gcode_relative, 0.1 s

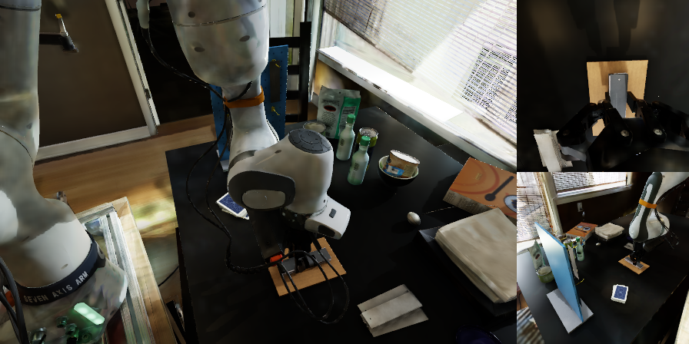R 413 -119 30, -1 0 -100, 23 97 0, 36. Camera 160 -400 626, 37 66 -65, 86 -51 -2

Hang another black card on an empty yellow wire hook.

G91 G1 X0.0 Y0.0 Z0.0 A0.0 B0.0 C0.0 S36.2
